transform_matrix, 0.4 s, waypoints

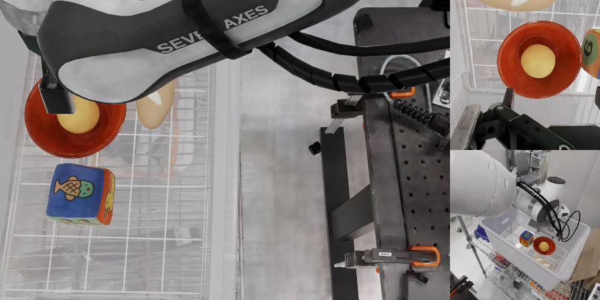R 777 -73 187, 16 3 -99, -7 100 2, 88. Camera 563 209 796, 0 -29 -96, -100 -2 0
matrix: -0.985 -0.065 0.162 0.777 -0.061 0.998 0.029 -0.073 -0.163 0.019 -0.986 0.187; gripper: 0.088

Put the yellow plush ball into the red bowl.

matrix: -0.986 -0.065 0.152 0.774 -0.061 0.998 0.030 -0.072 -0.153 0.021 -0.988 0.187
